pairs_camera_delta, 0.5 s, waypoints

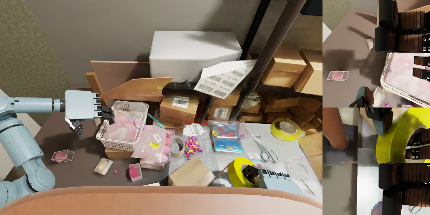R 303 286 545, -31 67 68, -46 53 -72, 32, tips -73 -78 104, -79 -123 116, -55 -130 112, -14 -81 62, 5 -92 52. L -287 65 634, -45 48 75, 69 -34 63, 103, tips -78 61 116, -100 176 110, -76 189 107, -12 82 61, 8 92 53. Base. Camera 757, -1 -66 -75

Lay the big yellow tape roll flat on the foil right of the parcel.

R: position x=+14 y=+59 z=+37 rotation rx=+6.8 ry=+7.3 rz=-27.5 grip=-32 thumb thumb_x=+0 thumb_y=+1 thumb_z=+1 index index_x=+0 index_y=+0 index_z=+0 ring ring_x=+0 ring_y=+0 ring_z=+0 little little_x=+0 little_y=+0 little_z=+0 | L: position x=+0 y=+0 z=+0 grip=+1 thumb thumb_x=+0 thumb_y=+0 thumb_z=+0 index index_x=+0 index_y=+0 index_z=+0 middle middle_x=+0 middle_y=+0 middle_z=+0 ring ring_x=+0 ring_y=+0 ring_z=+0 | base forward=+0 left=+0 turn_left=-0.1
